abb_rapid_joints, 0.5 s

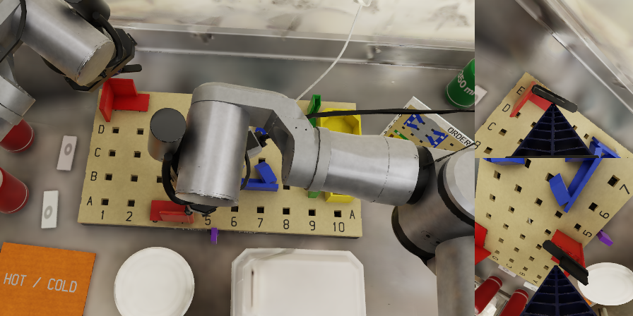R joints -89 -26 64 -94 -75 83 53, 355 84 139, 16 14 -98, -83 -52 -21, 0. L joints -68 48 -39 -74 56 83 12, 563 227 139, 40 3 -91, 64 -73 26, 0. Camera 149 13 857, 34 -2 -94, 5 -100 3
T_ROB_R: MoveAbsJ [-89.3,-26.5,64.4,-93.6,-75.1,82.9,53.2], vmax, fine, tool0;
T_ROB_R: g_MoveTo 0.0;
T_ROB_L: MoveAbsJ [-67.8,48.3,-39.5,-74.3,56.5,82.7,12.3], vmax, fine, tool0;
T_ROB_L: g_MoveTo 0.0;

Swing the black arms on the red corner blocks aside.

T_ROB_R: MoveAbsJ [-90.3,-26.7,63.5,-93.6,-76.3,84.3,53.2], vmax, fine, tool0;
T_ROB_L: MoveAbsJ [-68.5,49.0,-39.0,-75.0,57.3,83.8,11.8], vmax, fine, tool0;
